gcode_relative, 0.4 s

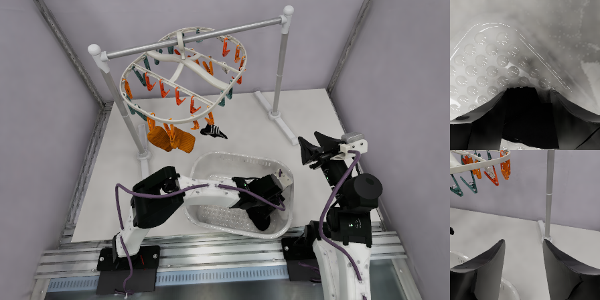R 219 -269 341, 93 27 24, 28 -96 0, 41. L 161 -166 25, 32 -49 -81, -83 -55 0, 52. Camera -174 -26 881, 56 -1 -83, -5 -100 -3

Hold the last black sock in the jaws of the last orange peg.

T1 G91 G1 X0.0 Y0.0 Z0.0 A0.0 B0.0 C0.0 S42.3
T2 G91 G1 X4.7 Y4.6 Z0.6 A0.1 B-0.2 C0.1 S53.5
